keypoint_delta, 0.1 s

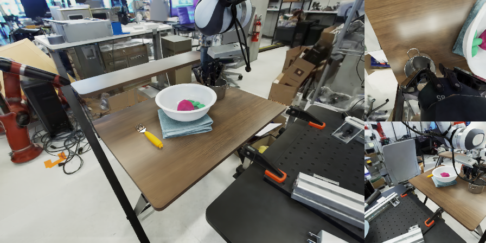R 102 323 693, 1 100 -3, -87 0 -50, 35. Camera 379, -2 58 81, 100 3 0

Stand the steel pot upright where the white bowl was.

R500499502493499503501500507
